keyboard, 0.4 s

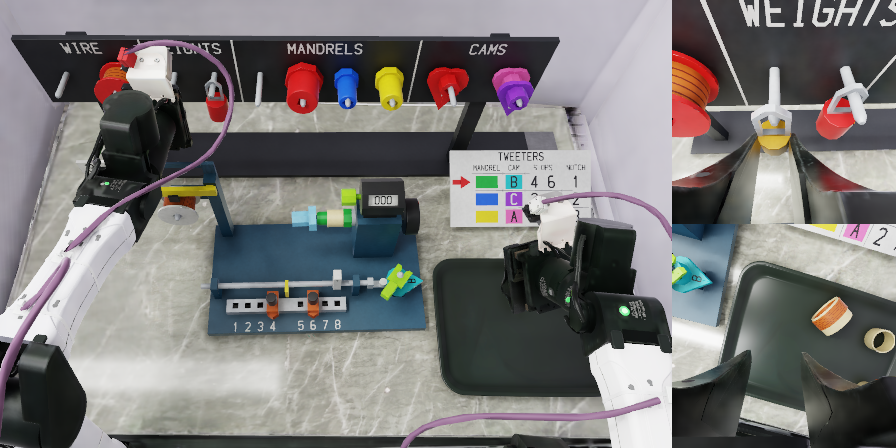R 304 760 297, -18 76 62, 96 -1 29, 47. L -242 677 550, 0 27 96, 100 1 0, 27. Camera 951, 2 89 46, 100 -3 0

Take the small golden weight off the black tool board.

R> x1 L> a20 r9 s57 k3 e5 x27
